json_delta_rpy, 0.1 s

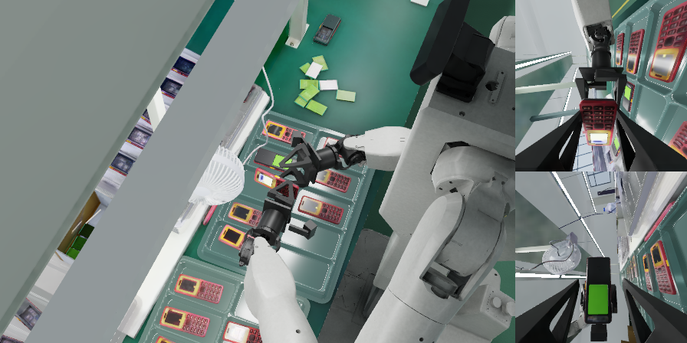R 402 3 139, 65 74 17, 2 21 -98, 67. L 366 52 153, 4 -97 -22, 2 22 -98, 49. Camera 136 723 1604, 20 -42 -89, -91 -42 0

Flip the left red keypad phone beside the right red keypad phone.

{"right": {"position": {"x": 5.0, "y": 8.6, "z": 3.9}, "grip": 0.76}, "left": {"grip": 0.33}}
